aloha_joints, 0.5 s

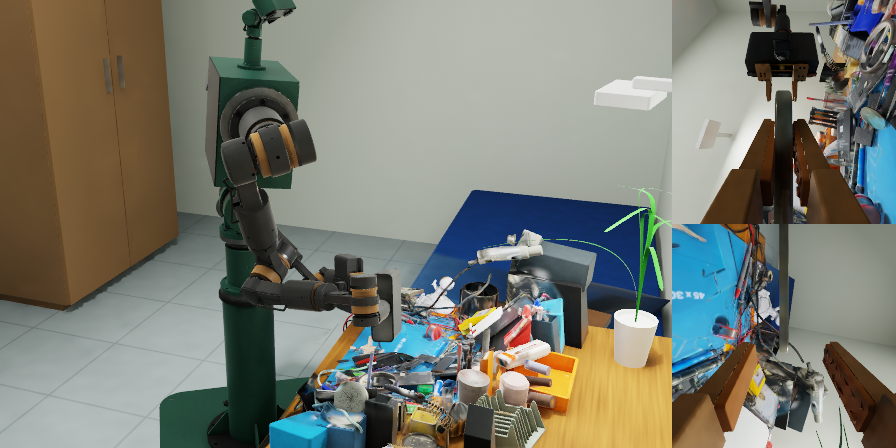R joints 110 -119 135 117 48 -115 2, 310 -277 169, 49 83 -26, 3 28 96, 36. L joints -81 -110 127 -55 66 -56 53, 272 -131 126, 13 -96 26, -4 -27 -96, 8. Base. Head -30 60. Camera -171 -1791 922, 21 92 -34, 98 -22 0
[-1.419, -1.916, 2.221, -0.961, 1.157, -0.972, 0.928, 0.11, 1.919, -2.083, 2.357, 2.036, 0.838, -1.999, 0.032, 0.50, 0.000, 0.000, 0.000, -0.522, 1.045]

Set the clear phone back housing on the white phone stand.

[-1.419, -1.916, 2.221, -0.961, 1.157, -0.972, 0.929, 0.00, 1.935, -2.151, 2.314, 1.975, 0.742, -1.911, -0.024, 0.50, 0.000, 0.000, 0.000, -0.521, 1.044]
